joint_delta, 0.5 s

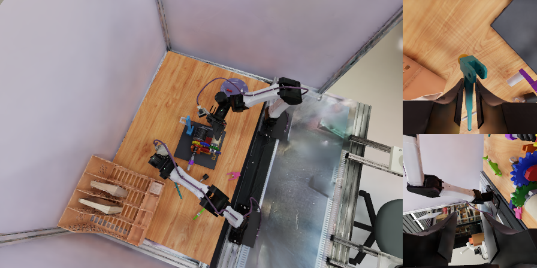R joints 19 83 43 20 -61 74, 260 -46 211, 15 97 -18, -6 -17 -98, 44. L joints -15 123 106 -54 11 31, 440 167 76, 23 -27 -94, -74 -67 1, 15. Camera 214 303 1349, 10 -28 -95, -94 -34 0

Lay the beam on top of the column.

R500500500500500500501 L465296347522628715485
